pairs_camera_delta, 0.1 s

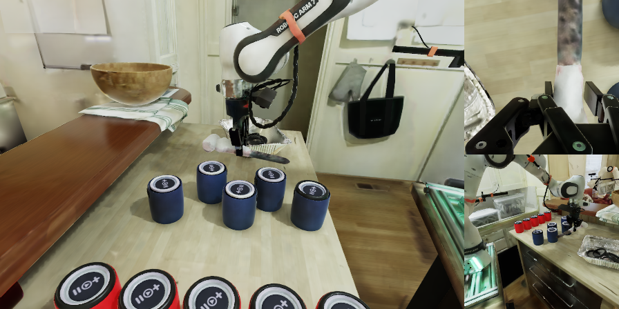R 29 -15 777, 8 90 42, -28 42 -86, 36. Camera 440, 4 -89 -45

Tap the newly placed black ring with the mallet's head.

position x=-8 y=+33 z=+22 rotation rx=+0.2 ry=-0.9 rz=+0.7 grip=-36
